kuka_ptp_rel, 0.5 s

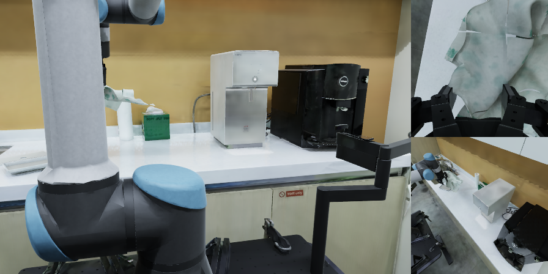R joints -179 -86 92 -107 -87 -104, 563 155 254, 19 5 -98, 95 26 19, 51. Camera -484 56 326, 95 -23 -22, -23 -97 0

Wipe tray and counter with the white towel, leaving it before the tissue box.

PTP_REL {A1 -10.69, A2 -1.27, A3 0.86, A4 8.95, A5 6.39, A6 -58.23}
GRIP(11.7)
